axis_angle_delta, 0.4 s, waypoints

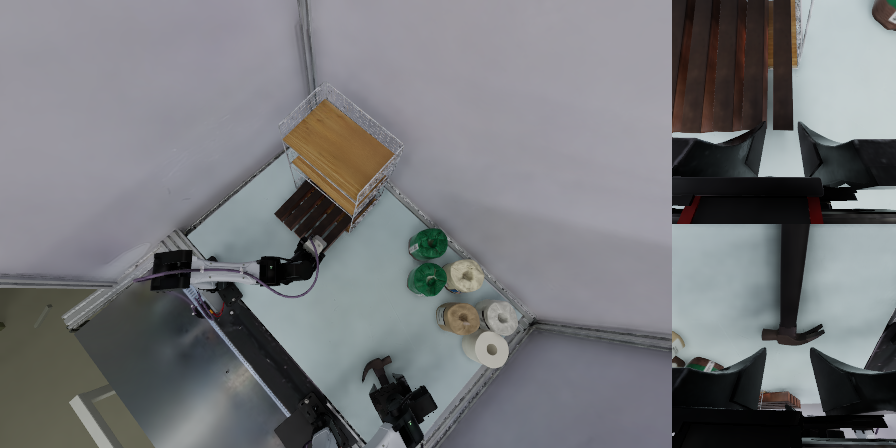R 249 -326 87, 2 -5 -100, -97 22 -3, 66. L 349 155 89, 83 13 -54, 14 -99 -1, 46. Camera 295 -15 1124, 16 19 -97, 77 -64 0

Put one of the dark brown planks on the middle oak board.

right position: 0.1 0.0 0.8; rotation: 0.67 0.35 -0.66 3.7; gripper: 6.5
left position: 0.0 0.1 0.0; rotation: -0.06 0.00 1.00 0.1; gripper: 4.7
